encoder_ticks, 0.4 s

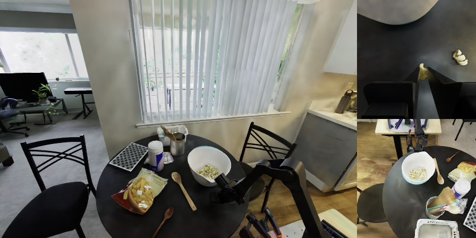R joints 24 124 52 7 17 34, 381 111 37, 48 -11 -87, -24 -97 -1, 11. Camera -83 519 810, 87 -25 -42, -27 -96 1
2317,3464,2636,2129,2244,2436,11

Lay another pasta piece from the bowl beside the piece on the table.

2314,3506,2650,2156,2245,2432,28
